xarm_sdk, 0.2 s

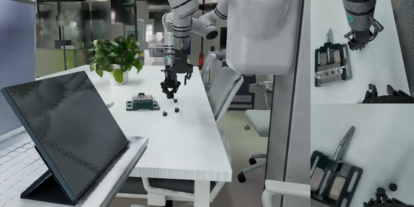R 282 -250 36, 0 1 -100, -82 -57 0, 10. L 236 -101 126, 0 -35 -94, -100 -1 0, 30. Camera 207 1005 283, 11 -97 -22, -99 -11 0
right.set_servo_cartesian([282.4, -249.8, 36.5, -179.9, 0.3, -55.3])
right.set_gripper_position(135)
left.set_servo_cartesian([235.9, -100.9, 125.9, -179.9, -20.3, -89.5])
left.set_gripper_position(393)

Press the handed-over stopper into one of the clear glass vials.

right.set_servo_cartesian([282.9, -251.0, 37.1, -179.6, 0.0, -31.3])
right.set_gripper_position(0)
left.set_servo_cartesian([235.3, -101.2, 125.8, -179.9, -20.3, -89.6])
left.set_gripper_position(404)
